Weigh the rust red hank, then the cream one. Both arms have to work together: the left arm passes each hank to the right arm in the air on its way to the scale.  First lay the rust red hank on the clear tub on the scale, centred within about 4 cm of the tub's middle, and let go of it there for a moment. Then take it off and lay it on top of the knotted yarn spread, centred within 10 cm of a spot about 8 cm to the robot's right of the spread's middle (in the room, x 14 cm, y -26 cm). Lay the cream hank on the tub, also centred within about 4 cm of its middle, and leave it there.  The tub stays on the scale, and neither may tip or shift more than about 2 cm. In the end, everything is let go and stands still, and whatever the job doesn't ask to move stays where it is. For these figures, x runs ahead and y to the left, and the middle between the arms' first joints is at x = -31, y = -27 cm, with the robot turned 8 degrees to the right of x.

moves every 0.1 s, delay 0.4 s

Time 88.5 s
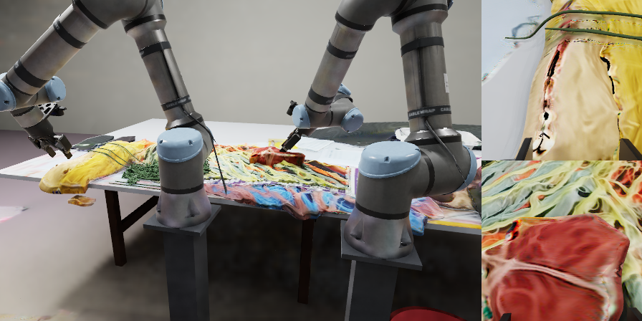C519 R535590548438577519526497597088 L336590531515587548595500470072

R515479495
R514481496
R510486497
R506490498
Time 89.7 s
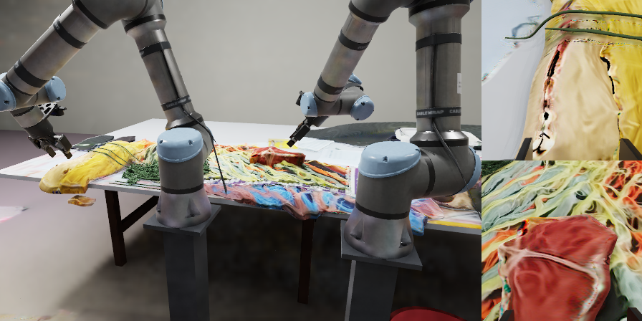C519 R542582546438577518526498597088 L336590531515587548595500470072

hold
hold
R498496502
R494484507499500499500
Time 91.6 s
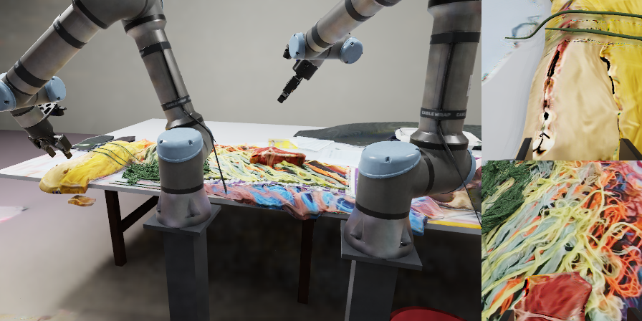C519 R533543552445582515527500596088 L336590531515587548595500470072

hold
hold
L502505503
L503510506
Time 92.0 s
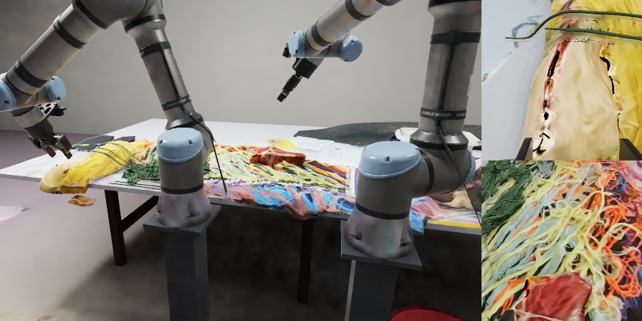C519 R533542553445582515527500596088 L336590531515587548595500470072

L505515508500499499500
L507518511
L507520512
L508520512
L507521513
L506521513
L505522513
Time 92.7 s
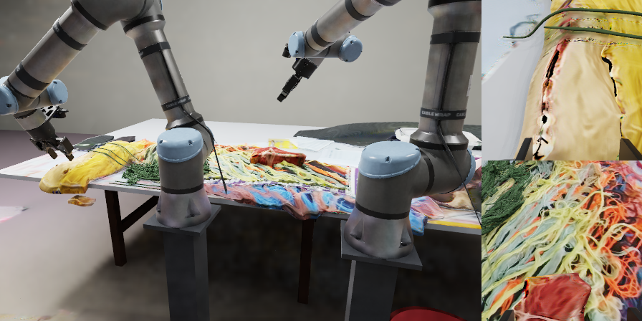C519 R533543553445582515527500596088 L337593533515587548596500471072

L505522512
L504519510
L504518510
L504518510
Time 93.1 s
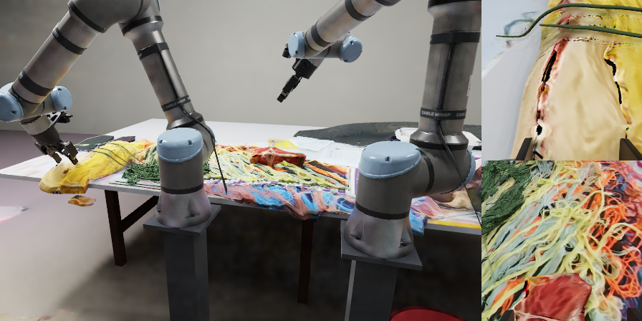C519 R533543553445582515527500596088 L338598536515587548596500471072

L504516509
L503515508
L503512506
L502509505
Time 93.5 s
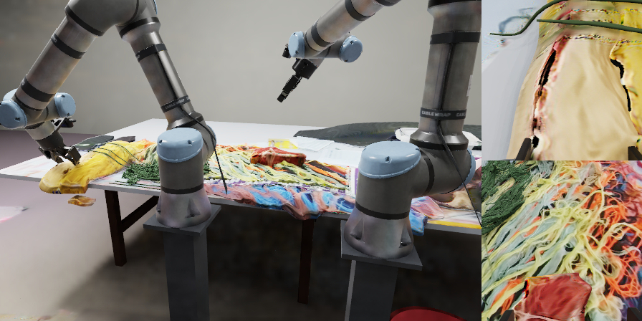C519 R533543552445582515527500596088 L339602538515587548596500471072

L502506504500500500460
L502505503500500500460
L501503502500500500460
L501502501
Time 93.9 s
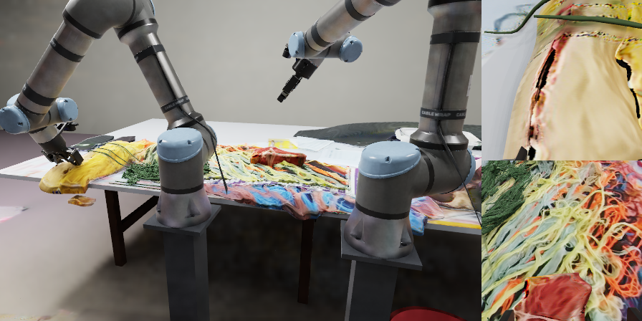C519 R533543552445582515527500596088 L339605540515587548596500471072

L501502501500500500460
L501501501500500499460
L501501501500500499464
L501501501500500499464
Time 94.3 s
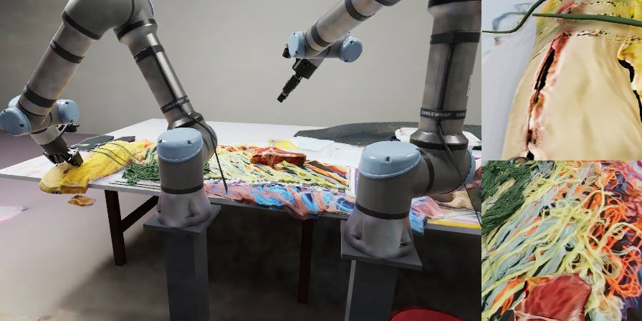C519 R533543552445582515527500596088 L340606540515587548596500471044

L500497500500500500464
L499494500
L499488500
L499482500
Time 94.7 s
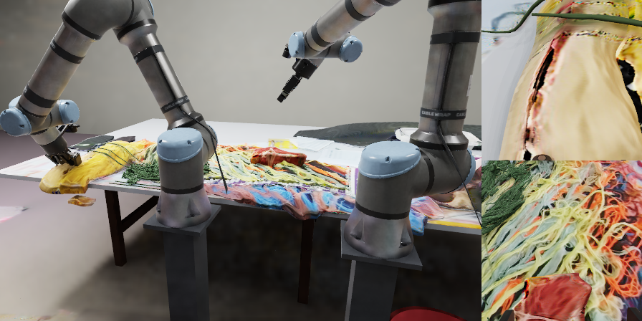C519 R533543552445582515527500596088 L340607540515586548596499471035

L498477500
L498474500
L498473500
L498473500
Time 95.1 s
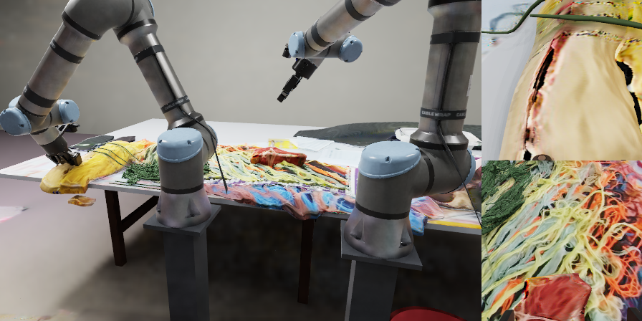C519 R533543552445582515527500596088 L340605541516586548596499471035

L498473500
L499474500
L499473499
L499473499
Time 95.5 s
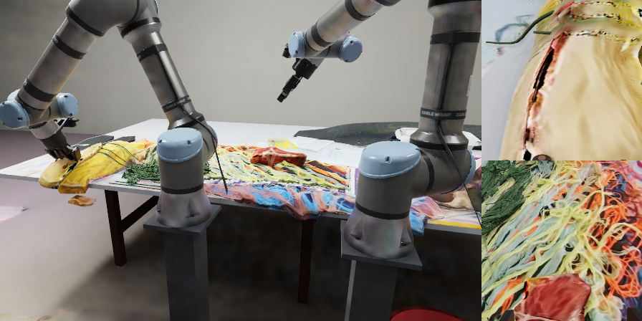C519 R533543552445582515527500596088 L340600541516586548596499471035

L498473499
L498473500
L498473500
L498472500
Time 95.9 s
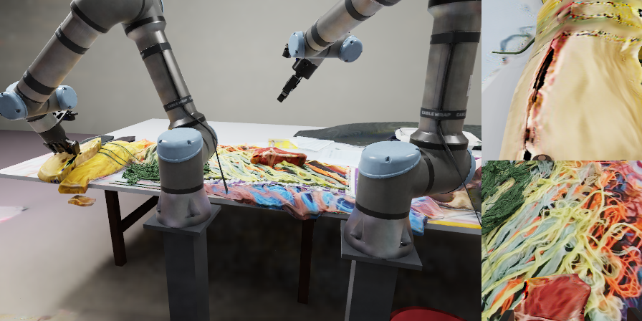C519 R533543553445582515527500596088 L340594541516586548596499471035

L498472500
L498473499
L499479499
L499485499
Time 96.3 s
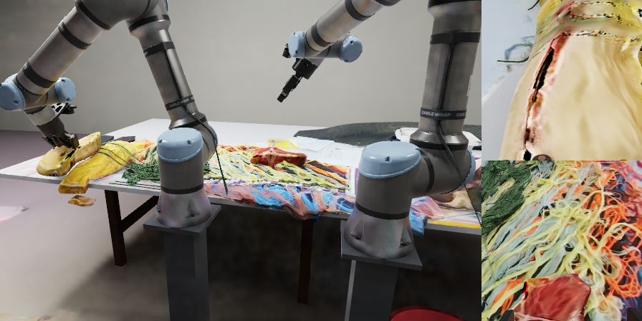C519 R533543553445582515527500596088 L340588541516586548596499471035

L499491499
L498494499
L498496500
L498497500
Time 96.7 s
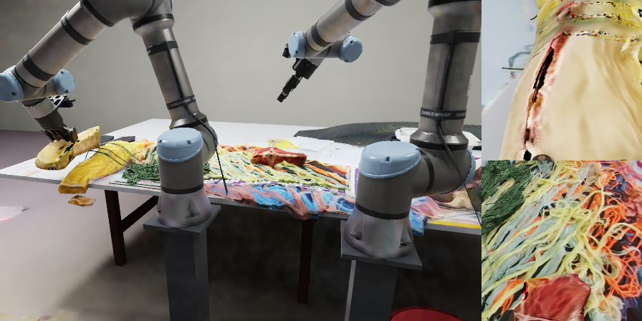C519 R533543553445582515527500596088 L340583541516586548596499471035

L499498500
hold
hold
hold
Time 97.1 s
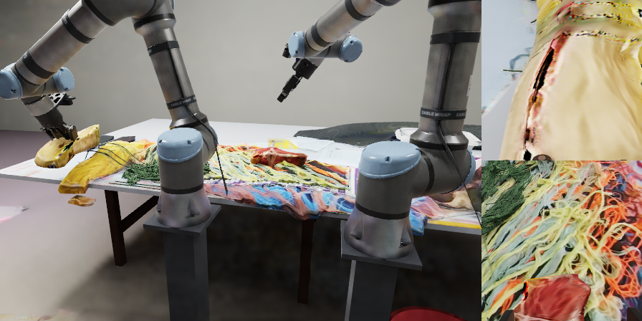C519 R533543553445582515527500596088 L340582541515586548596499471035

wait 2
L505500504500501500490
L518498516499505499490
L539495535499511499490
L567490557499519499490
L597486575499527500490
L584488563500524500490
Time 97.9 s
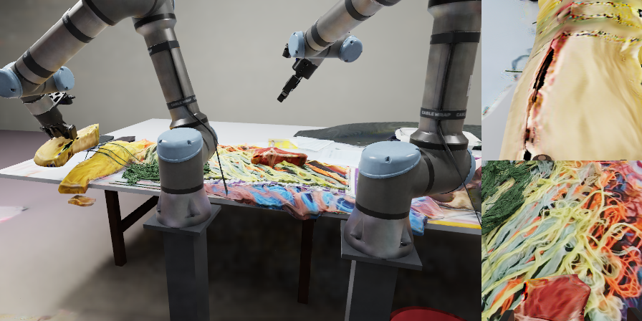C519 R533543553445582515527500596088 L340581541515587548596500471035

L607485569500529500490
L632482571500535499490
L611485556499529499490
L638482557499535499490
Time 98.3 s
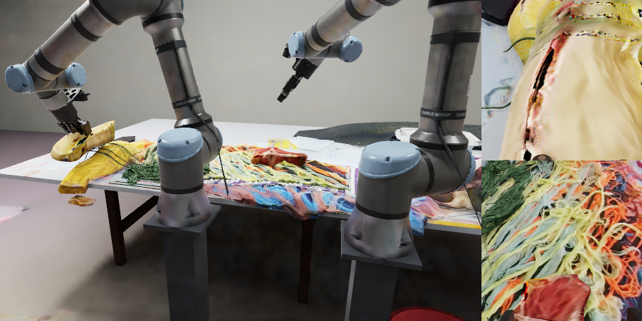C519 R533543553445582515527500596088 L356579555523587544590499455035

L605487539499526500490
L634484537499533500490
L604488525500525500490
L636485522500532499490
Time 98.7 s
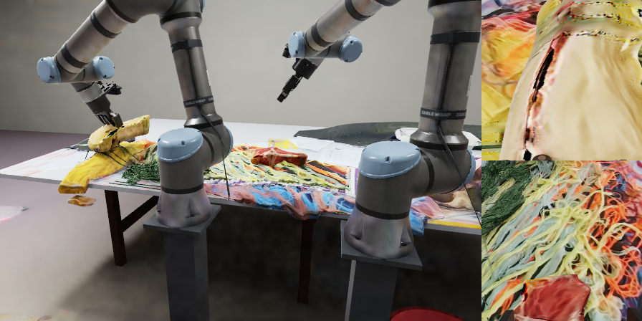C519 R533543553445582515527500596088 L383575571533587537575499434035

L605488513500525499490
L635485507499532499490
L604488502499525499490
L631485492499532500490
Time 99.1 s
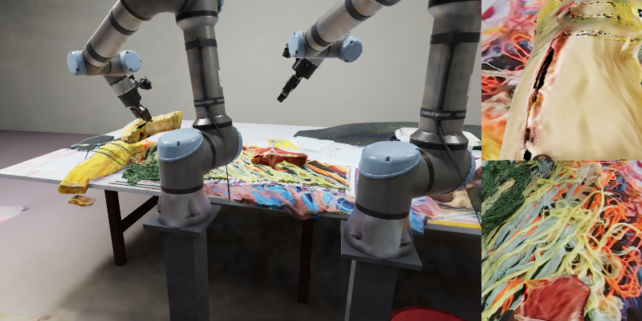C519 R533543553445582515527500596088 L411571580541587527557499418035

L600489491499525500490
L623486479499531500490
L636484466499535499490
L612487469500529499490
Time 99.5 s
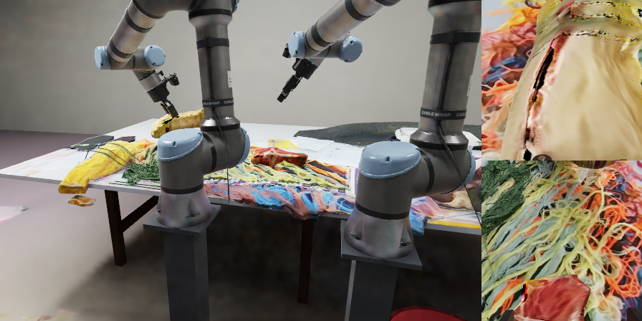C519 R533543553445582515527500596088 L440568582547587517536498407035

L617487459500531499490
L611487452499531499490
L606487447499531499490
L593489448499528500490
